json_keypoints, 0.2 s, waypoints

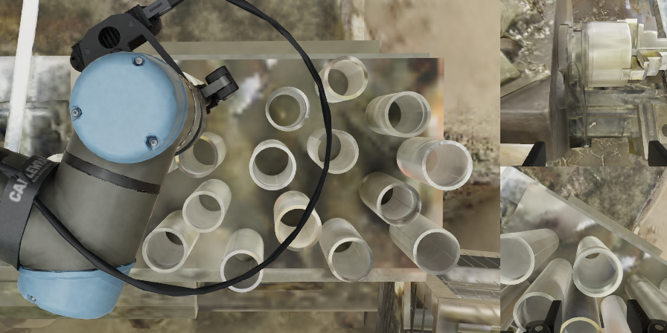R 702 -701 198, 0 -1 -100, 52 -85 1, 60. L 375 343 441, 48 -1 -88, -1 -100 0, 88. Camera 699 -793 1008, -7 2 -100, -1 -100 -2
{"right": {"points": [701.9, -699.7, 318.3, 681.3, -666.7, 198.0, 722.7, -734.8, 198.6]}, "left": {"points": [317.2, 343.9, 546.2, 374.6, 289.4, 441.2, 375.6, 397.0, 441.0]}}

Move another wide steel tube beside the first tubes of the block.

{"right": {"points": [729.5, -691.0, 307.8, 715.2, -653.7, 187.9, 743.0, -728.5, 187.8]}}
